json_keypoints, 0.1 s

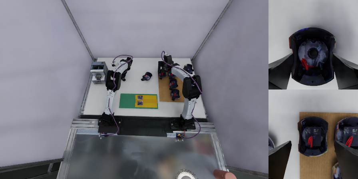R 505 -178 97, 67 1 -74, 0 -100 -1, 87. L 483 258 30, 23 60 -77, 92 -39 -3, 75. Camera -182 57 966, 47 5 -88, 4 -100 -3
{"right": {"points": [425.1, -179.4, 186.1, 505.2, -124.6, 97.5, 505.7, -231.9, 96.5]}, "left": {"points": [455.5, 186.5, 122.1, 526.7, 239.4, 28.3, 439.1, 276.7, 31.2]}}

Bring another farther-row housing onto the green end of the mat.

{"right": {"points": [380.9, -151.7, 202.6, 446.6, -88.5, 111.8, 467.8, -178.6, 111.7]}, "left": {"points": [452.9, 188.1, 170.3, 518.4, 242.9, 76.1, 441.3, 275.9, 79.1]}}
